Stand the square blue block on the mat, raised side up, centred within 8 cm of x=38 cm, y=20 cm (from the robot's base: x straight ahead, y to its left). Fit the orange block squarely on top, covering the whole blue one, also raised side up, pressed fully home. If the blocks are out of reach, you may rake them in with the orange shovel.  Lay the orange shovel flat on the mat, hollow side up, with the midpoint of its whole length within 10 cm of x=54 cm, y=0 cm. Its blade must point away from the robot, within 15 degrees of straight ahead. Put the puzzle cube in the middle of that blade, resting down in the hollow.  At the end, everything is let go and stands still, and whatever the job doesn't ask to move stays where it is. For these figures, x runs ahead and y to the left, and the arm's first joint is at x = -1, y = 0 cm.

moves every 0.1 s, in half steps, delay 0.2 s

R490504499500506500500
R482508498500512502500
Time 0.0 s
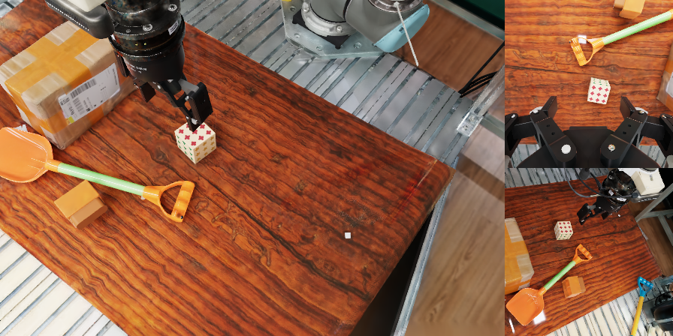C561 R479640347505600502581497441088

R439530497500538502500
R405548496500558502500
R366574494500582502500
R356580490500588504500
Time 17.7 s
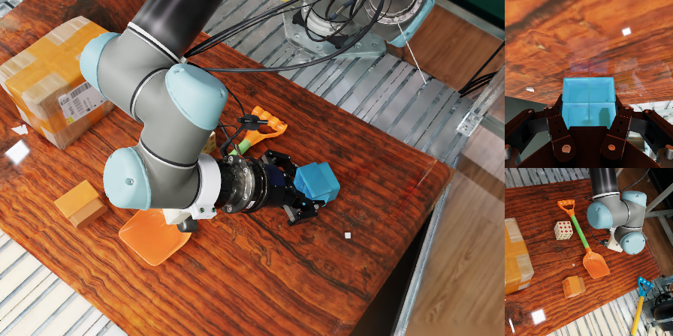C561 R541684338572563529537500407065

R500498500500500500523
R500500500500500500516
hold
hold
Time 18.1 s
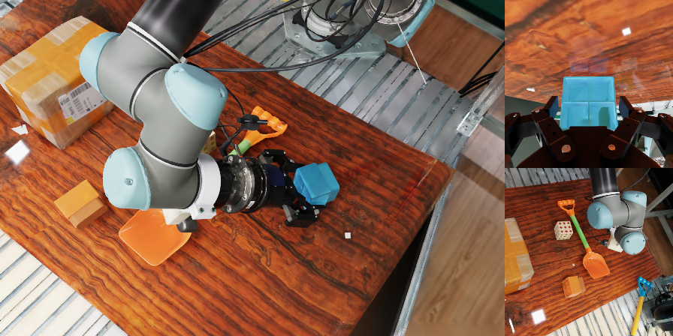C561 R541684338572563529537500407088

hold
R500494500499500504500
R500490500495500511500
R498492500486500534500
R496498499480500551500
R496502499472500570500
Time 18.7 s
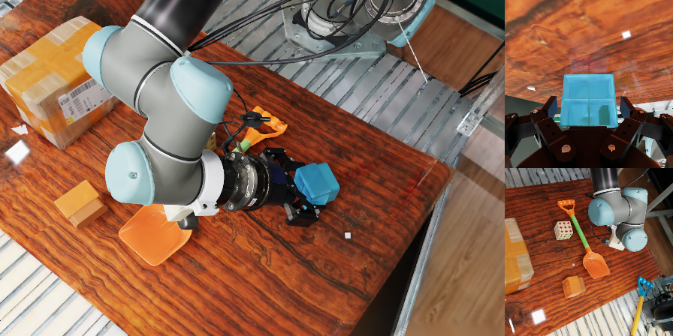C561 R541683338567569527537500407088

R494502497471500576500
R496500499468500581500
R494498497468500581500
R494498499467500579500
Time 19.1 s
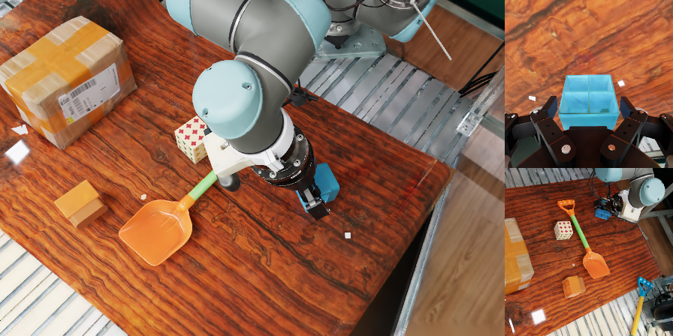C561 R540683338528595512537500407088

R494498497468500581500
R494498499471500574500
R496498499472500568500
R496498499481500545500
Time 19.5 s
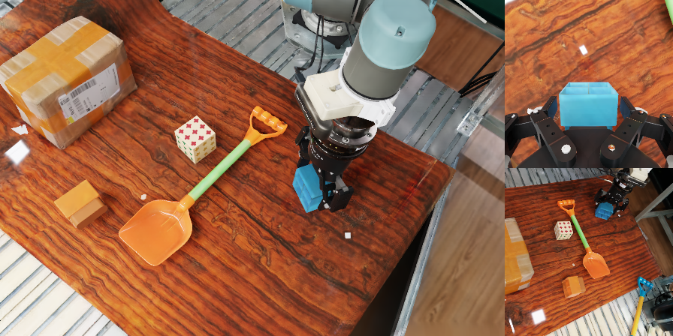C561 R539683337478597492537500407088

R500498500489500528500
R498500500497500508500
R500502500
hold
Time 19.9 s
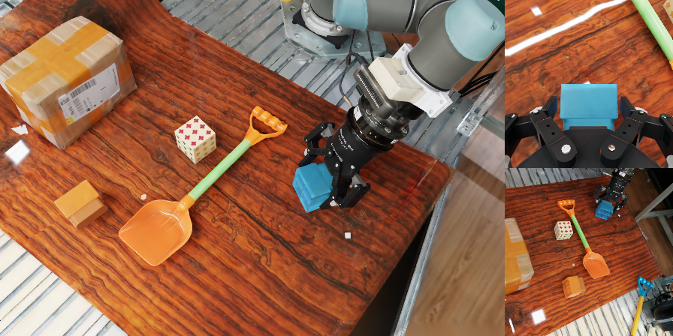C561 R538683337458589483537500407088

hold
hold
R500498500500500500460
R500498500500500500460
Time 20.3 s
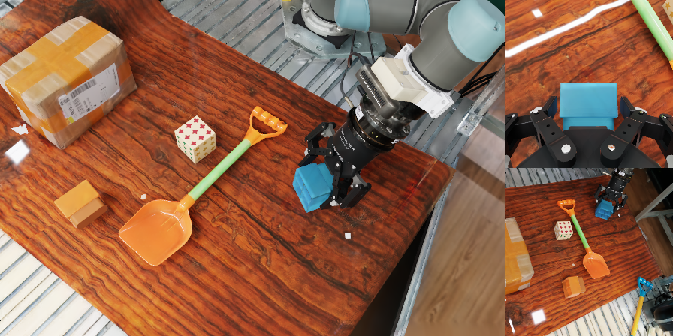C561 R538683337458589483537500407087

R498498500500500502460
R498498500500500502460
R498498500500500500460
R502500500500500500460
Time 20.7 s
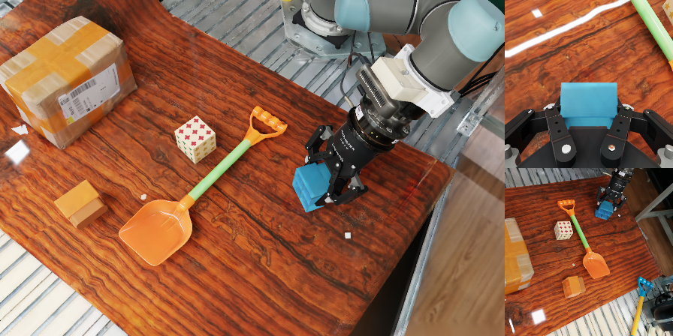C561 R538683337457589483537500407065

R500500500500500500460
hold
hold
R500490500501500494490
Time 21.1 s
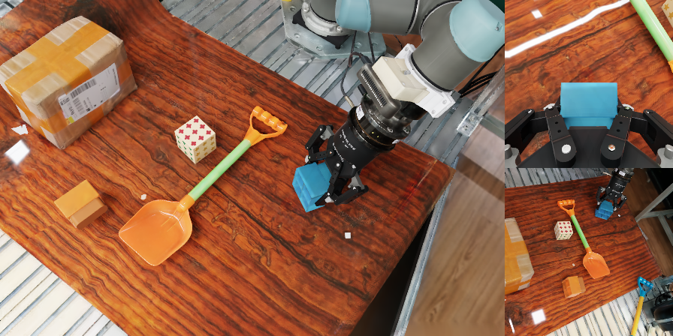C561 R538683337457589483537500407065

R502480500503500490490
R502468500512500470490
R504464501520500453490
R502474502526500432490
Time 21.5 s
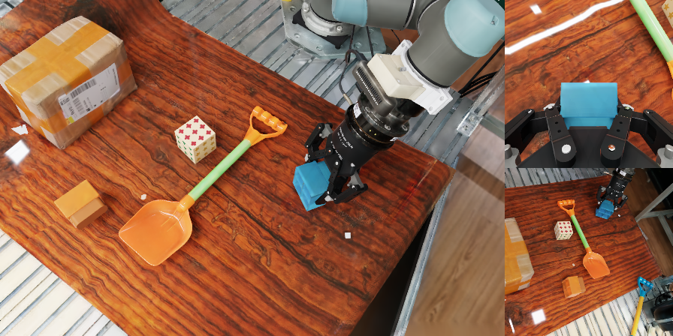C561 R538680337464592486537500407065

R506490503529500426490
R504502501531500422490
R504500501531500424490
R504500501531500424490
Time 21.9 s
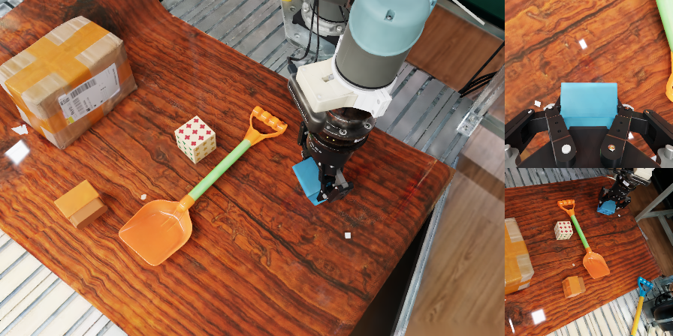C561 R539677337514599506537500407065

R504498503531500424490
R504504501531500422490
R504510501531500422490
R504530500529500428490
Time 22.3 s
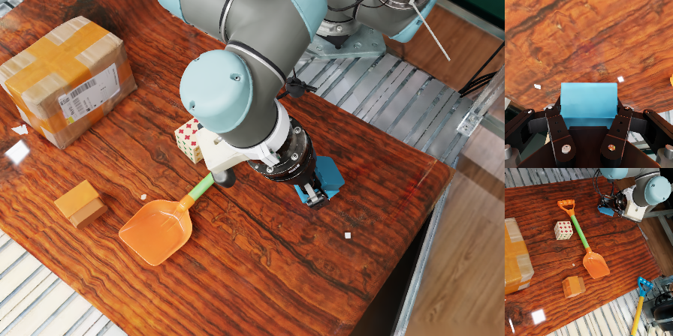C561 R540676338553582521537500407065

R502544502526500434490
R502542502519500457490
R500530502511500474490
R502512500503500492490
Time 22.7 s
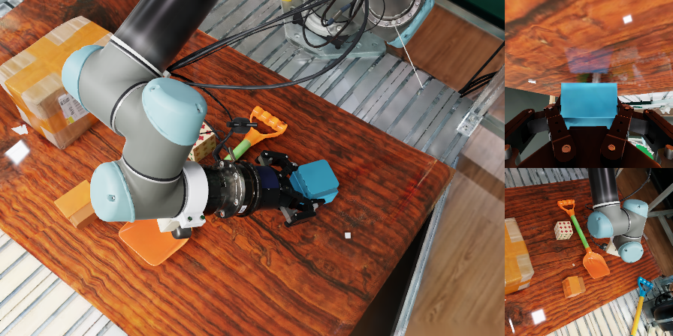C561 R540683338581548533537500407065

R502506500
hold
hold
hold
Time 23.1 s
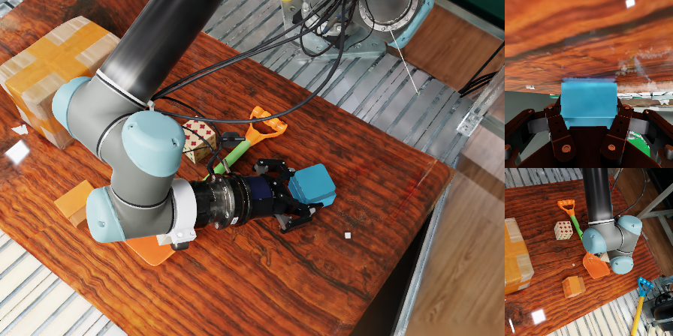C561 R541684338583545533537500407065

R500502500
R500504500
R500506500
hold
R500502502502500500523
R500500502502500500523
R500500502502500500523
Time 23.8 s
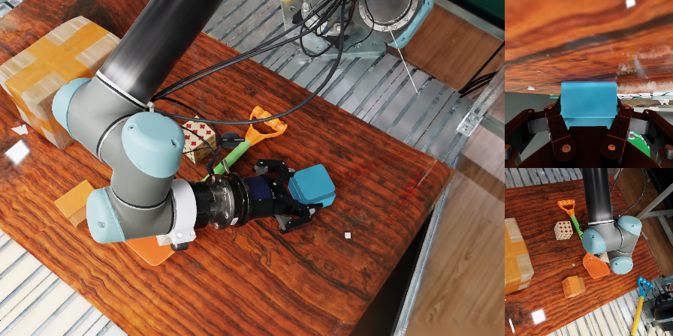C561 R541685338583545533537500407065

R500500500500500500516
hold
hold
hold
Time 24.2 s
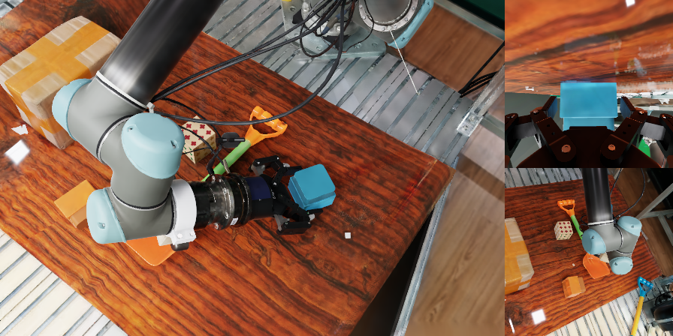C561 R541685338583545533537500407088

R500492500
R500486500
R496452502498502502500
R492422503497504504500
R462400515493522523500
R433402527489540540500
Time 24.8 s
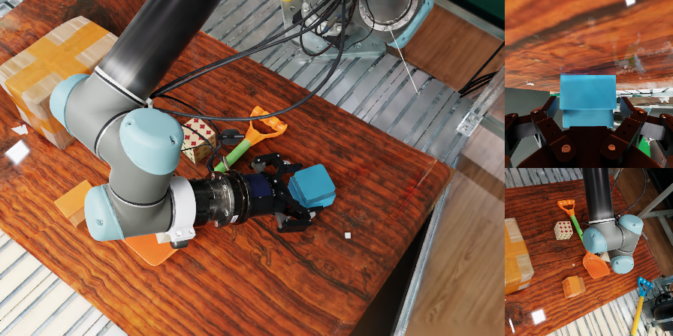C561 R540678339583546532536500407088

R395428545488562564492
R379458551491572576492
R366486559502580582493
R365496561510580581500
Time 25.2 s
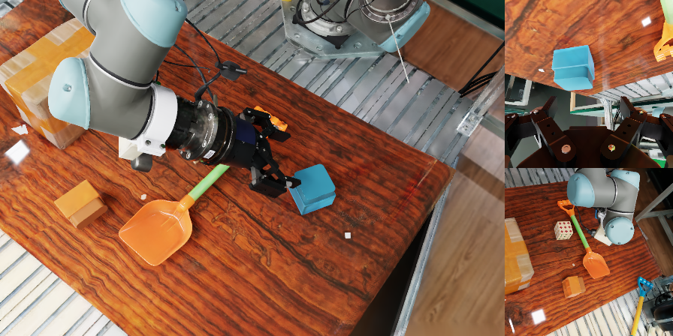C561 R521665346563578499498501400080

R363512563522580576500
R365522565527580573500
R378540557521574542500
R392552552508566515500
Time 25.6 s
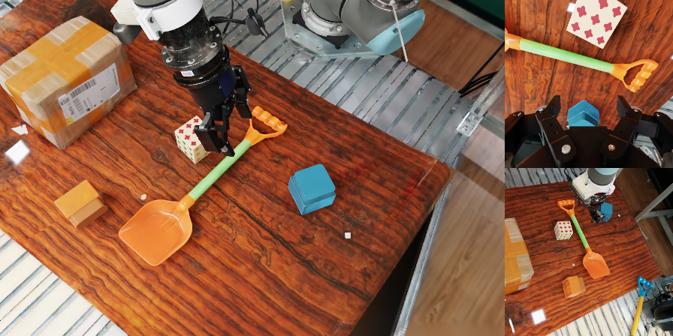C561 R499666356521597490454501411080

R428544535495544493500
R460530521491526491500
R489510505493510493500
R496506502498504496500
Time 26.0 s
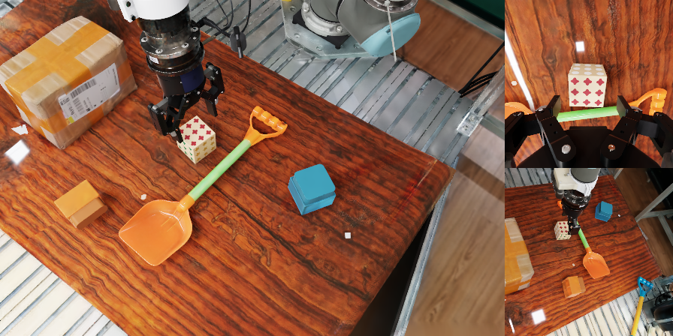C561 R484674363513598487429500430080

hold
hold
hold
hold
